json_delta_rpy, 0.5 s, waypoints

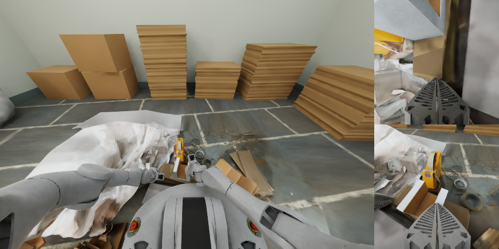R 525 14 174, 60 16 -79, 26 -97 0, 0. L 530 265 50, 49 -7 -87, -86 12 -50, 0. Base. Camera 44 25 976, 78 0 -63, 0 -100 0

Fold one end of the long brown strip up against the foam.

{"right": {"position": {"x": -1.8, "y": -0.9, "z": -2.0}, "rotation": {"roll": -0.2, "pitch": 0.2, "yaw": 0.0}}, "left": {"position": {"x": 0.6, "y": -1.3, "z": 13.1}, "rotation": {"roll": 0.1, "pitch": -0.1, "yaw": 0.0}}, "base": {"forward": -0.1, "left": -0.1, "turn_left": 0.0}}
